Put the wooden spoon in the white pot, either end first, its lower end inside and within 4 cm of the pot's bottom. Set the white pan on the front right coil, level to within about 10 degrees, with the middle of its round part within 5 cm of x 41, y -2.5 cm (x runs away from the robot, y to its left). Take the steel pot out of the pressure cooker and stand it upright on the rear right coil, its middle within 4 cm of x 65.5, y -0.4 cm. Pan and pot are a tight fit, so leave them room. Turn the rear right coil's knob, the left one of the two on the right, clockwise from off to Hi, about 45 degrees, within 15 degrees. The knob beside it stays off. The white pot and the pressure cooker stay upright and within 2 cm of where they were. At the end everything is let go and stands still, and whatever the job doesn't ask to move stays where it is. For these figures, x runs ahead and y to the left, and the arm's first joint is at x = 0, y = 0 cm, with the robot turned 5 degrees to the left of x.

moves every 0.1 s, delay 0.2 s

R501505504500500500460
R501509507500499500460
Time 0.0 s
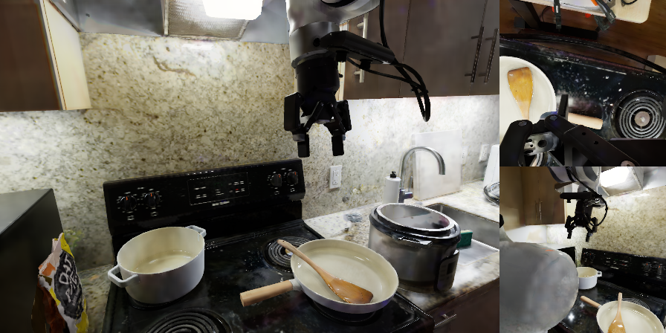C515 R531528358504597475418489444089e602451281

R502518515501498499460
R504526522501498499470
R506534529502497499480
R508539533502496499489
R509541535502495499500
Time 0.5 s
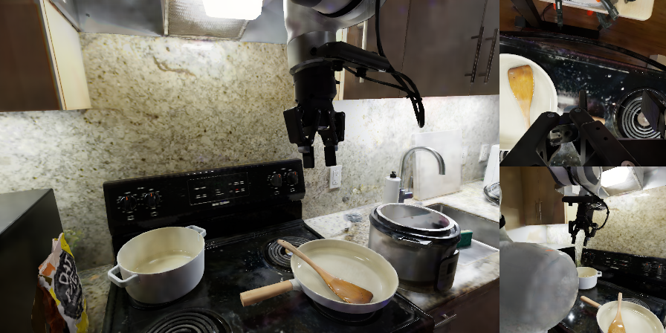C515 R531533361505597475418490444047e600450285

R509541535501495499500
R509539534501495498500
R508538534502495498500
R508538534502495498500
R508538534502495499500
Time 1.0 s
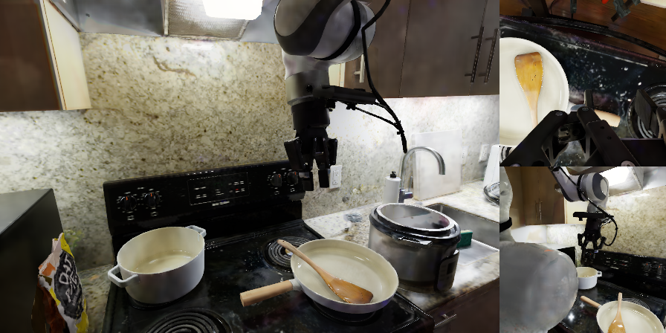C515 R533548372508597476420492441046e594449294

R509539535502495499500
R509539536502495499500
R509538535502495499500
R508537535502495498500
R507536536502495498500
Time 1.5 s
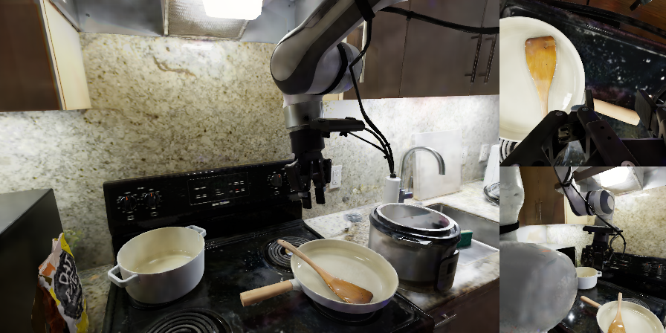C515 R535562383510597478422494437046e588450305

R506536537502495498500
R505536538502495499500
R506536538501495499500
R506536539501495498500
R506537540501495498500
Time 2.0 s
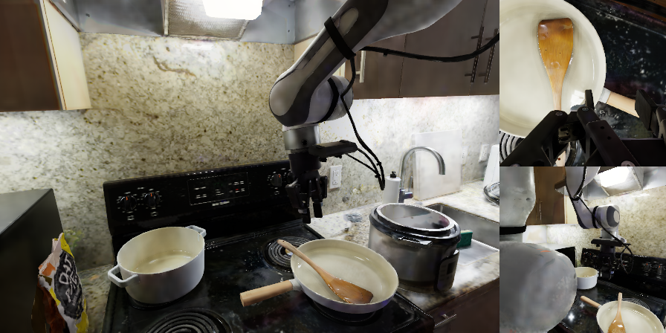C515 R537576393512597480425496434046e583453316

R505536539502495498500
R505534536502495499500
R504527531501496499500
R504522527501496499500
R504517524501496499500
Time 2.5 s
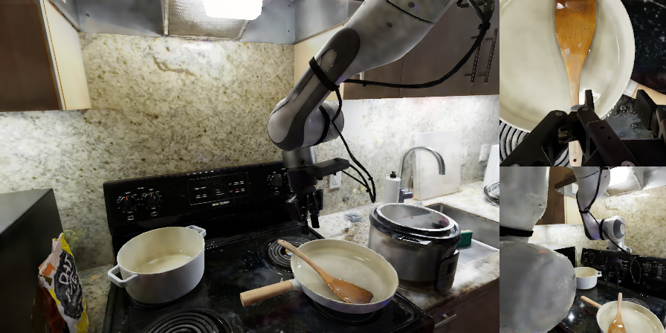C515 R539589404514597482427498432046e577457327

R503514522502496499500
R503512519502497500500
R503510517501497500500
R504509515501497500500
R504508515501497499500
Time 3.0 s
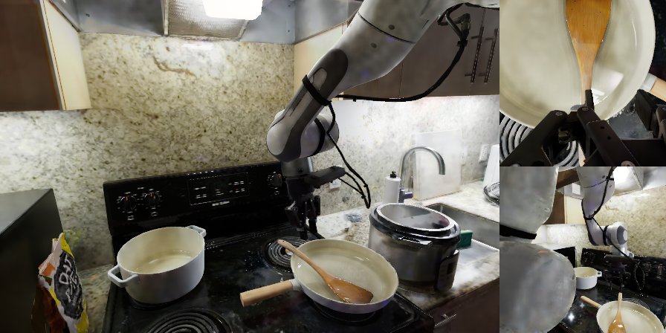C515 R539595409515597483428499430046e574461334

R504508515501497499500
R504508514501497500500
R503506512
R504504510
R503501509
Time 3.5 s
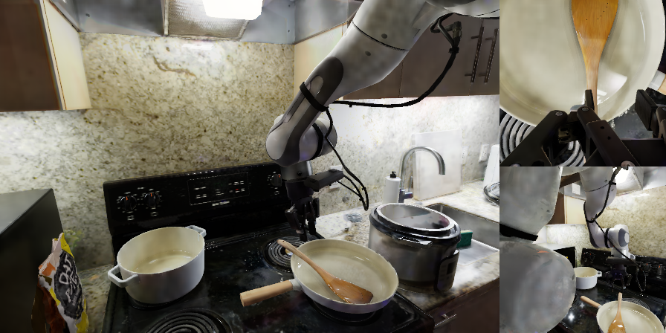C515 R539598411516597483429499429046e573463336

R503500508
R503499508
R503500507
R503500506
R502501504
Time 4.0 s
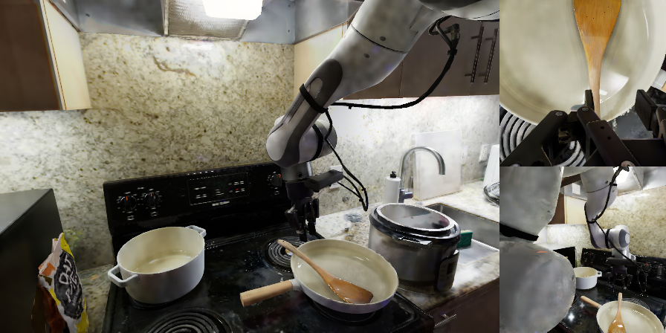C515 R540598412516597483430499429046e573463337

R501501502
hold
hold
hold
hold
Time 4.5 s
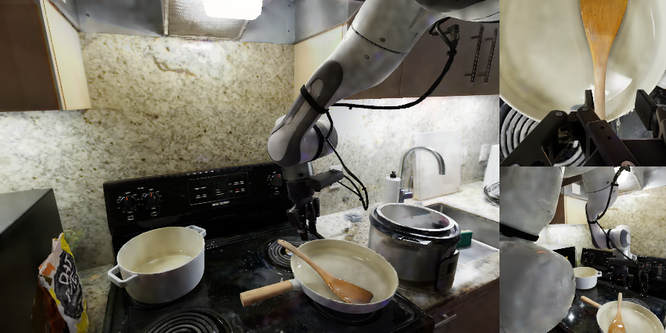C515 R540598413516597484431500428046e573464338

R499504500
R499509500501501499500
R499520500
R499529500
R499537499
R500539499500503499500
R500529499500503499500
R500525500501503499500
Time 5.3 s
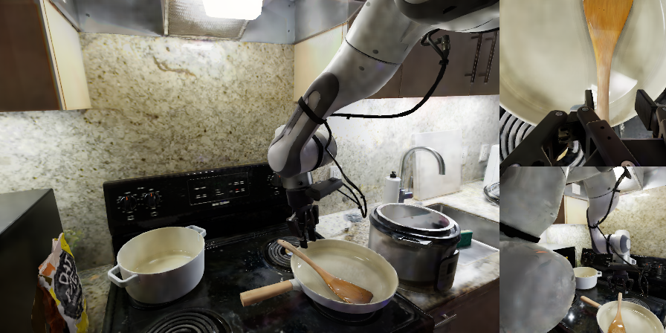C515 R540607414516597484431500427046e571467341

R499521501501503499500
R499519502501503499500
R500516501501503499500
R500514501501503499500
R500512501501503499500
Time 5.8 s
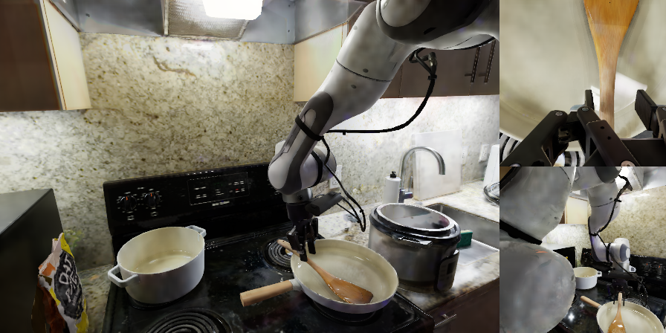C515 R540616414516597484431499427046e569471346

R500510501501503499500
R500510501501503499500
R501509501501503499500
R501508501501503499500
R501506501501503499500
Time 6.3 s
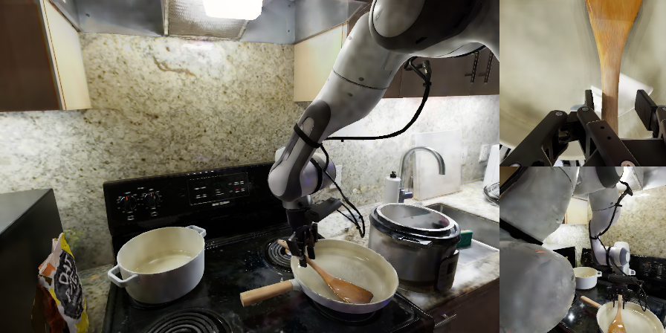C515 R540620414516597484431499427046e568473348

R501504501501503498460
R501503501501503498460
R501502500501503499460
R501501500500503499467
R501501500500503499476
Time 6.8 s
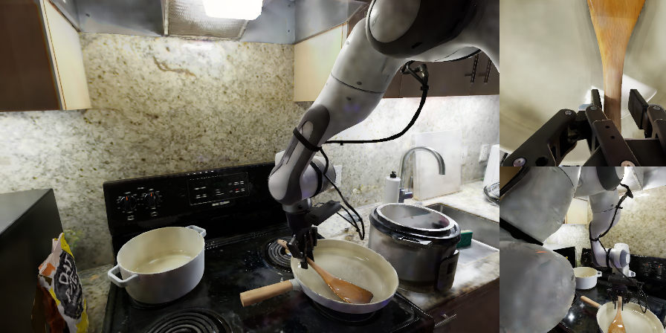C515 R540622414516597484431500427023e568474349

R501500500500503499481
R501500499500503499481
R501500499500503499481
R500492499
R500484499
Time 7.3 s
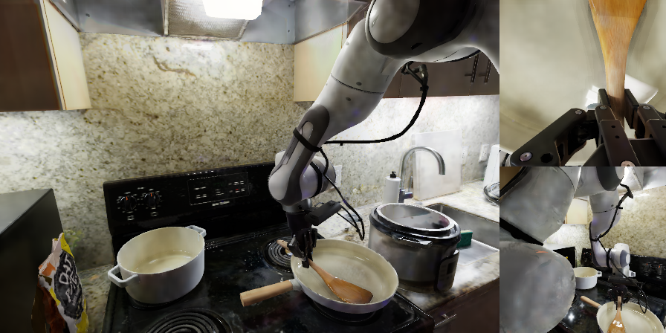C515 R540622414516598485430500428019e568474349

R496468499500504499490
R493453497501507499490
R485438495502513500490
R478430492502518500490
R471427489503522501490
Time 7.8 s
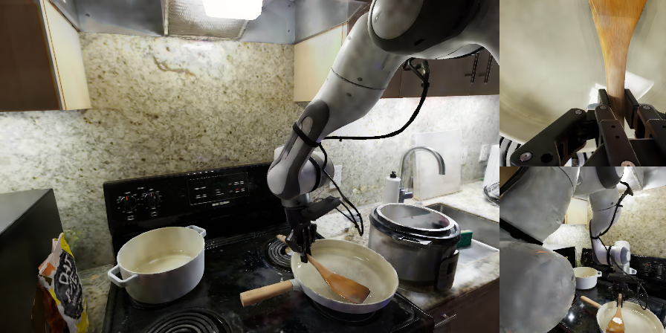C515 R539615417516598486425502433019e569472346

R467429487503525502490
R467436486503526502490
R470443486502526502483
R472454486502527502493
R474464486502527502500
